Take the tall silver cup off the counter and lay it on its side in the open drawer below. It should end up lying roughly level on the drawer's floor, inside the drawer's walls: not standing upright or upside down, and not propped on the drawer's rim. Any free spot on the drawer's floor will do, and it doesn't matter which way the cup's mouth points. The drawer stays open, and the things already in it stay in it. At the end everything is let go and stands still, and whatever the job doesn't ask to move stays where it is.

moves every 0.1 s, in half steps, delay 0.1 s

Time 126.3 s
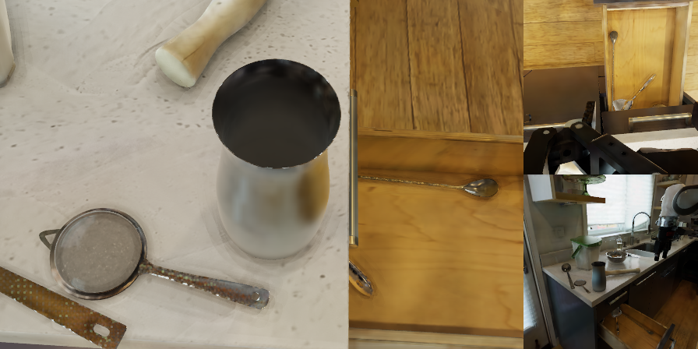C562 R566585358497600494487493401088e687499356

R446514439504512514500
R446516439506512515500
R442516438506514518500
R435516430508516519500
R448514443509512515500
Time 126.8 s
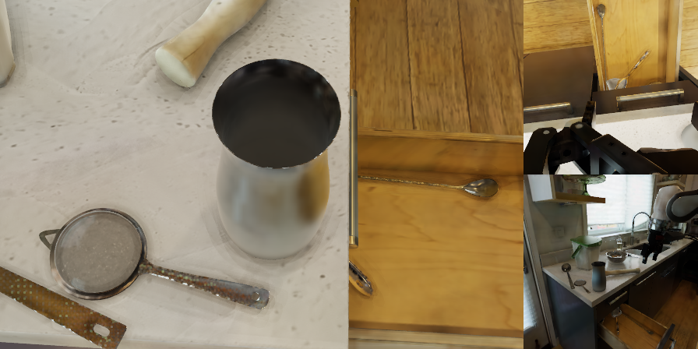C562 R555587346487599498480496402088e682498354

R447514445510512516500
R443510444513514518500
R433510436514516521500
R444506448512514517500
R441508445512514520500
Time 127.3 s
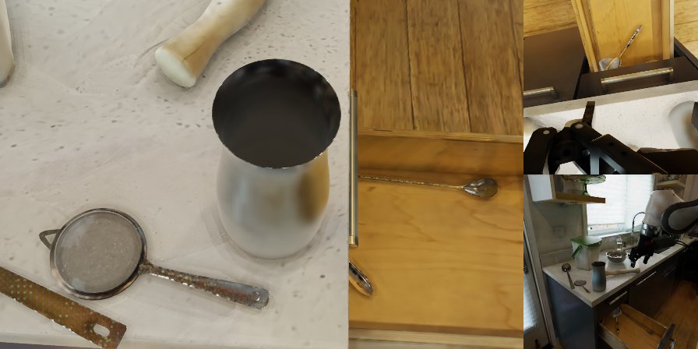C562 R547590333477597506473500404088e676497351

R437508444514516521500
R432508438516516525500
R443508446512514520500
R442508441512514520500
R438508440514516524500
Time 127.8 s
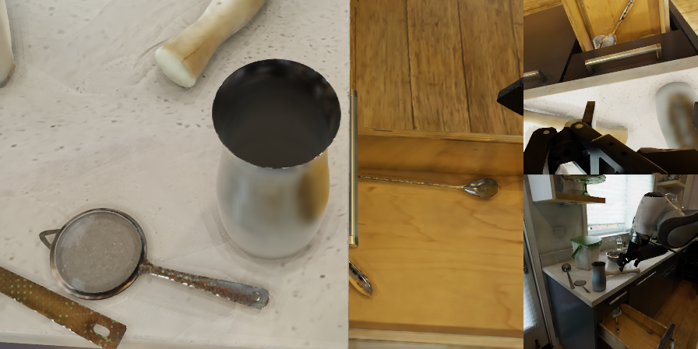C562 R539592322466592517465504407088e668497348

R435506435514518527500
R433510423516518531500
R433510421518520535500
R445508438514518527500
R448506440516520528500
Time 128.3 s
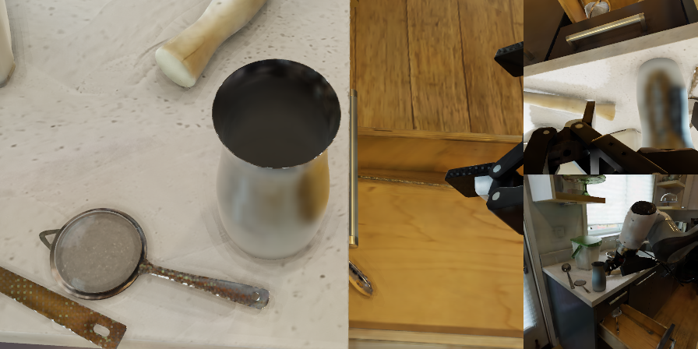C562 R530594309452582532455508411088e656498346

R447502447517520529500
R455502454514518527500
R461504453514516527500
R466502460516516528500
R469500462516514528500
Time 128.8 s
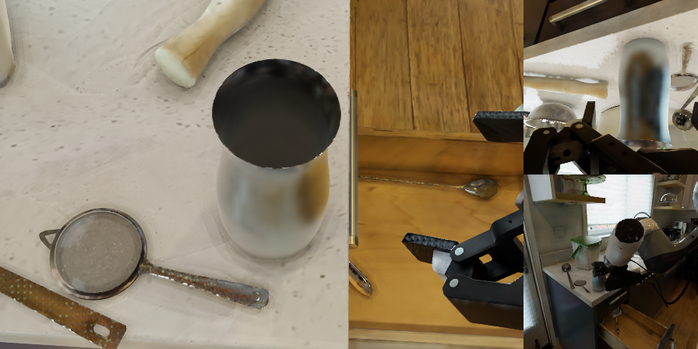C562 R524596301443568546444509417088e642502345

R475500470511510519500
R479500475512510520500
R479496481512512523500
R479496481516512525500
R483498479512510523500
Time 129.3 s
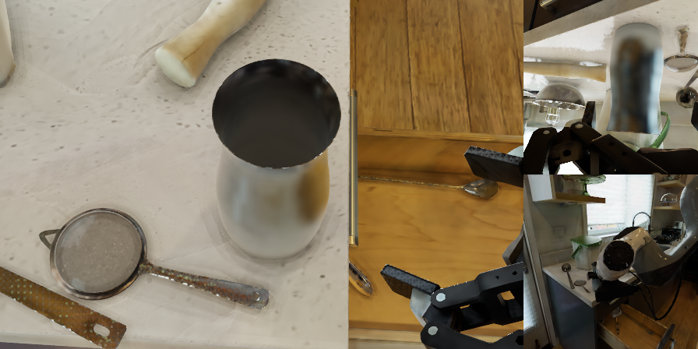C562 R521596296437555556438508422088e632506342

R482498481517512529500
R480496484522514536500
R483496486526514544500
R486500486526514547500
R488500490518510535500
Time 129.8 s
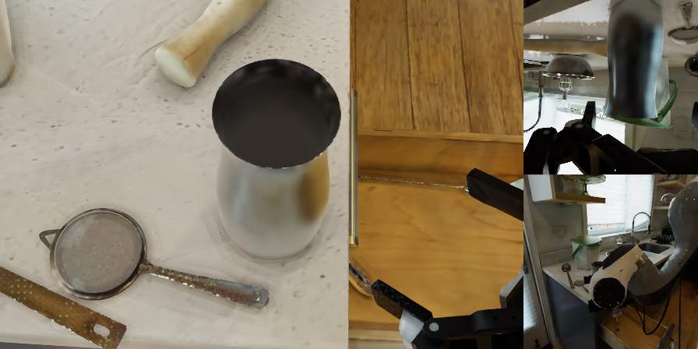C562 R520596294433533566431504428088e624513336

R489498491509508520500
R488492496504504511500
R487484500502504507500
R490482500501502506500
R493486499
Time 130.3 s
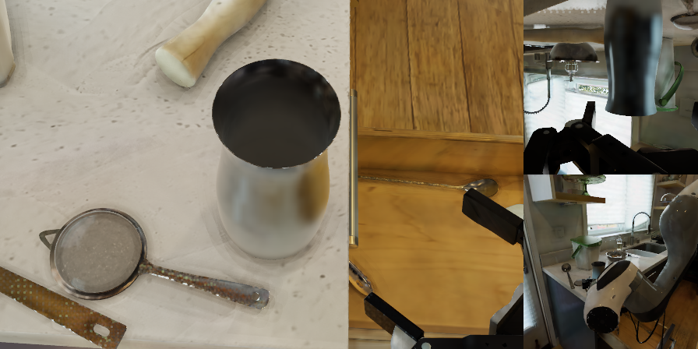C562 R519597293432523570428501430088e619518331

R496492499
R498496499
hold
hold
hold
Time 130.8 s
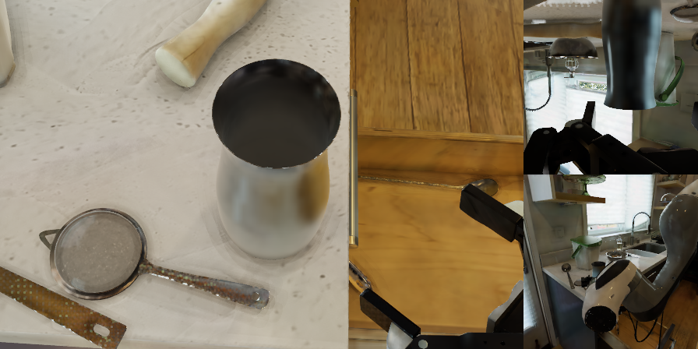C562 R518595293432521570428500431088e619518330

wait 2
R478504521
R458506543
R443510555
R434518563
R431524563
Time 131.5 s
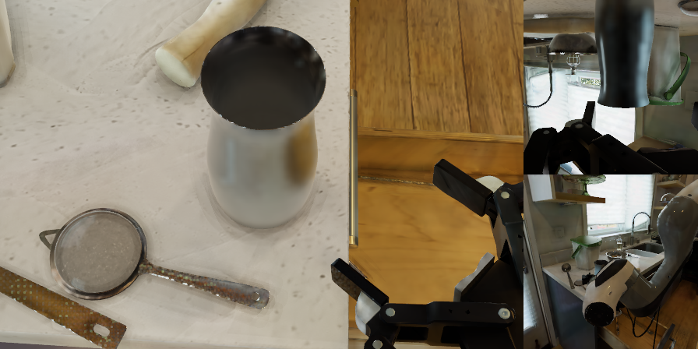C562 R513595298433519572427500432088e618518331

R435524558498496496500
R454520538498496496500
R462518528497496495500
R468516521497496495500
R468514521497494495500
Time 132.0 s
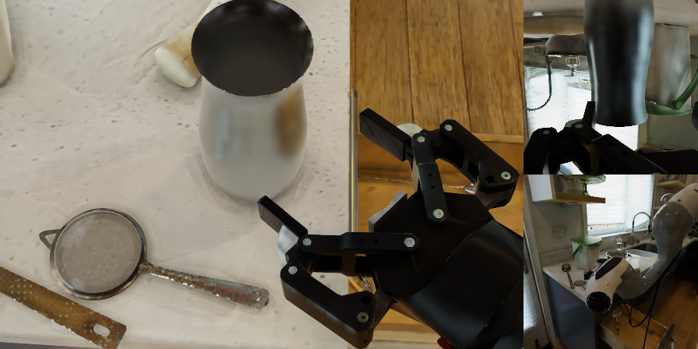C562 R504598309433518572427499432088e615519335

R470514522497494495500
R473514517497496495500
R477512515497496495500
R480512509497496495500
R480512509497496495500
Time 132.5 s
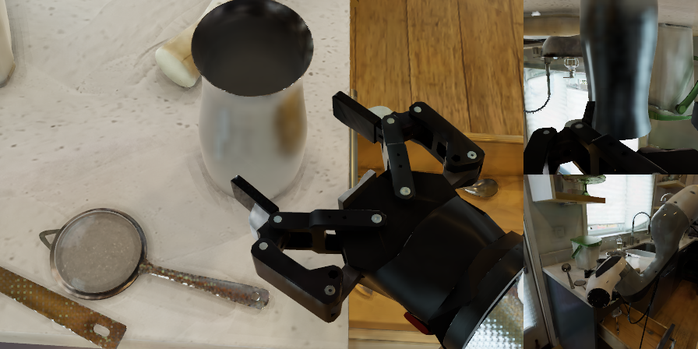C562 R500599312433518572427499432088e614520336

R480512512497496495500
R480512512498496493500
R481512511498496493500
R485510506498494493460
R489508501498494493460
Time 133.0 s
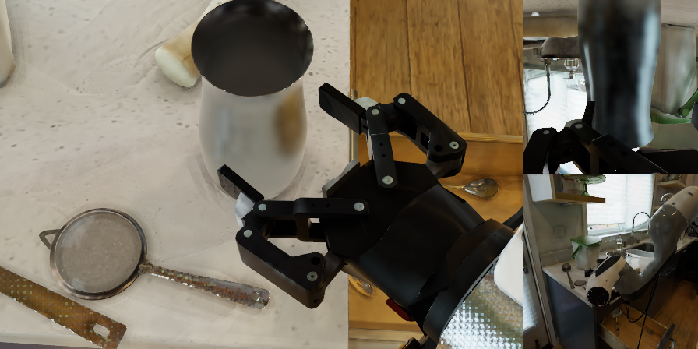C562 R498600315433518572426499432087e613521337

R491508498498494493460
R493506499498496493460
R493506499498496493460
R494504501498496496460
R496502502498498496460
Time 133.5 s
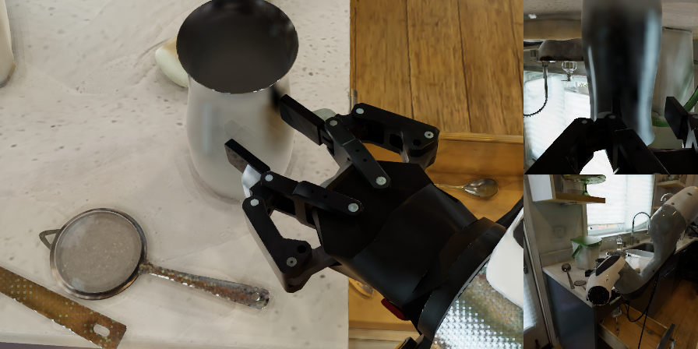C562 R497601315433520571427500431041e613521337

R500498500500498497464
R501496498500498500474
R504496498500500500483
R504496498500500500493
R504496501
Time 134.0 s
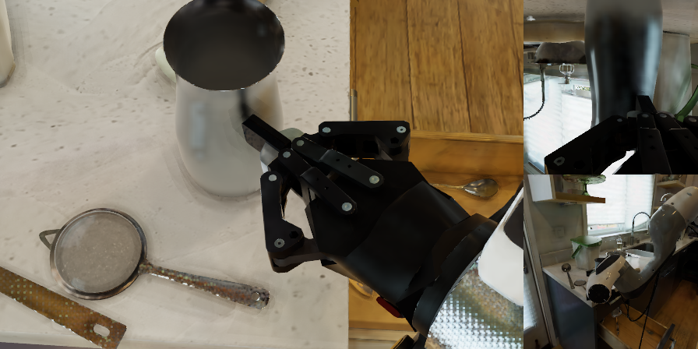C562 R496601315432521570428500431000e613521338

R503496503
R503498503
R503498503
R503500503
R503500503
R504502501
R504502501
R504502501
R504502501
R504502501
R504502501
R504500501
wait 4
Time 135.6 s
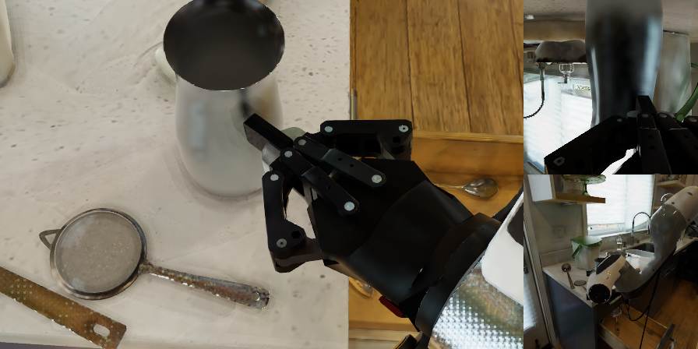C562 R497601315432521570428501430000e613520338

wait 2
R508500496500500500540
R515500491500500500540
R521500493500500500540
R524498496500500503540
R521498506500500503540
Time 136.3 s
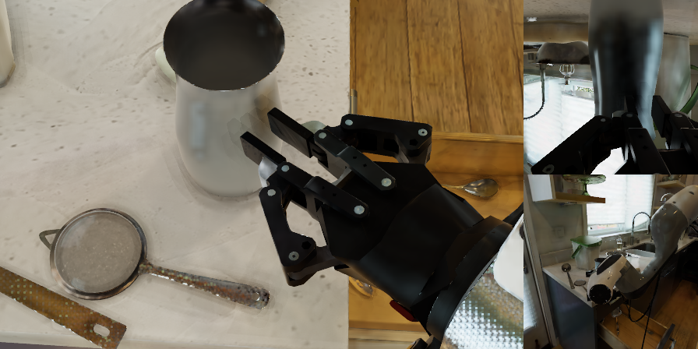C562 R498601314432522570428501430027e614520338

R517496511500502503540
R506496518499502504540
R497496523499502504539
R485498532499502504530
R473500537499502504521
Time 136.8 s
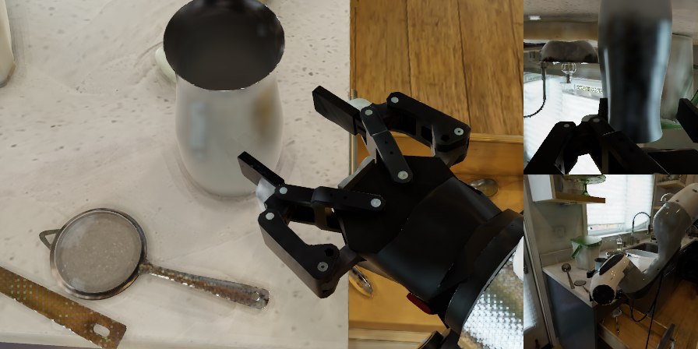C562 R500601315432521570428502430072e615518338

R461502543497500503512
R453502539
R455500531497496503500
R454498522499494504500
R455496515499494504500
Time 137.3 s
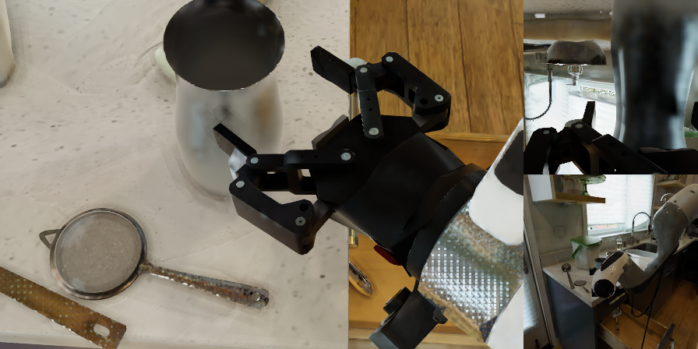C562 R497601324434522572426502432088e615518341

R456496511499494504500
R457496509499494504500
R462496506500494503500
R462498506500494503500
R462498506500494503500
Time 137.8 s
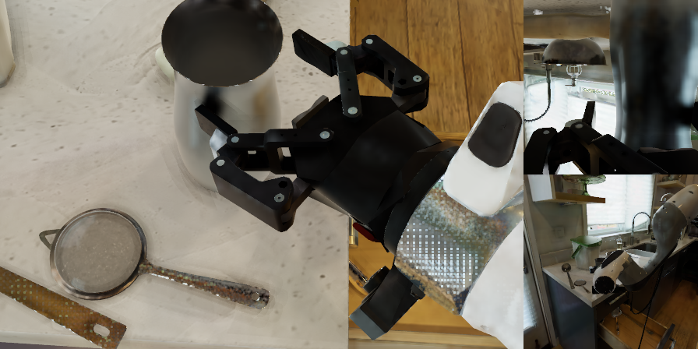C562 R494601327434522572426501432088e614518342

R461498507502494504500
R461498507502494504500
R465500502500496503460
R467500499500496503460
R470502496500496503460
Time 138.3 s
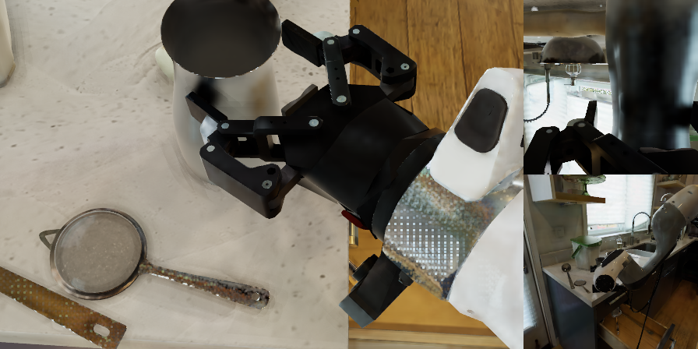C562 R492601329434522572427501432081e614518342

R473504496502496501460
R473504496502496501460
R473504496502496501460
R474504494502496501460
R478504495
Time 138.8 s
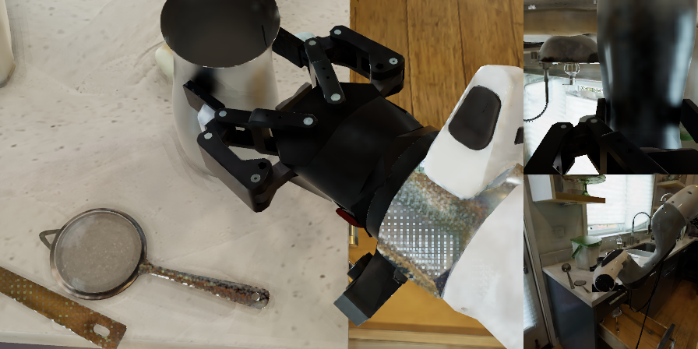C562 R491600329433521571427500431071e614518342

R487504494
R494504495
R500504497
R504504498
R504504498
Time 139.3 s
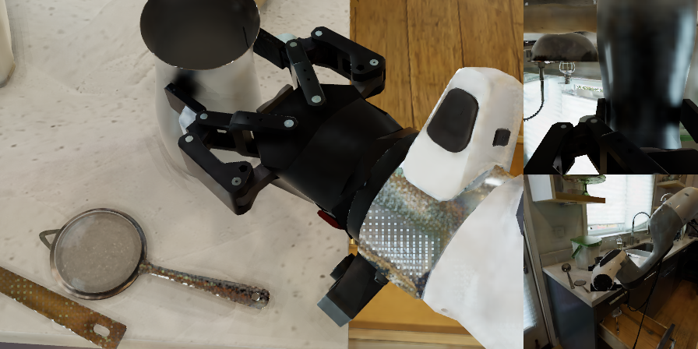C562 R488600328432521571428500431071e612520342

R506504499
R506504499
R506504499
R506504499
R506504499
R506504499
R506504499
R506504499
R506504499500500500518
R506504499500500500518
R506504499500500500518
R504500501500500500511
R502492504
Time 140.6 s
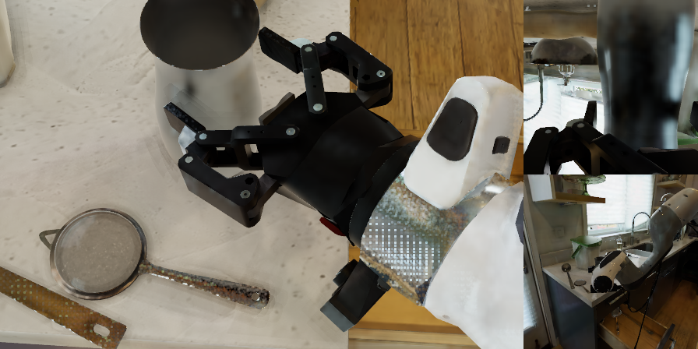C562 R489602328432521570428501430088e612520342

R501486506
R501486506
R501486506
R501488506
R501490506
R502496504
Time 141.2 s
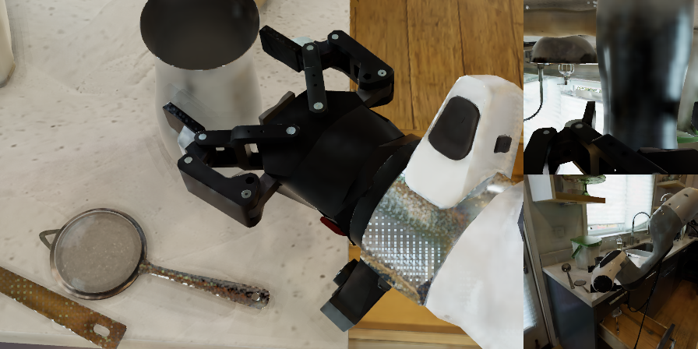C562 R488601328432521570428501430088e612520342

R503500503
R498502509
R492504514
R489504517
R486502514
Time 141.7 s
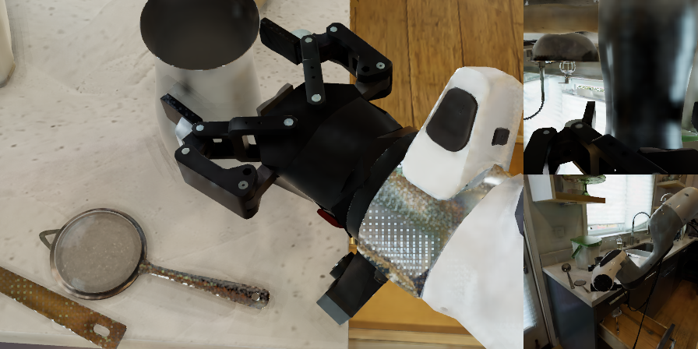C562 R488601329433520571428501431088e612520342

R484502510
R481502508
R477502507
R478502502
R480500499
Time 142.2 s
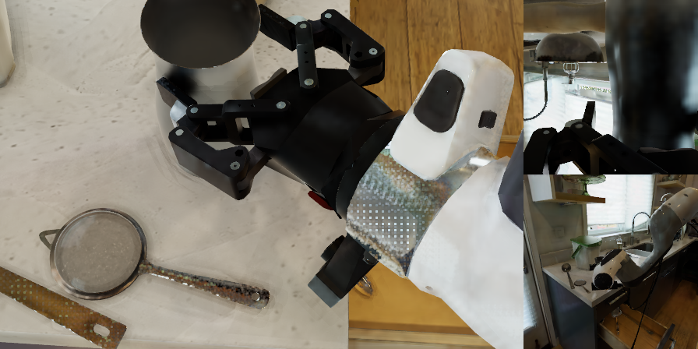C562 R487601333433520572427501432088e612520343

R481500495
R482500493
R482500493
R482500493
R485500493
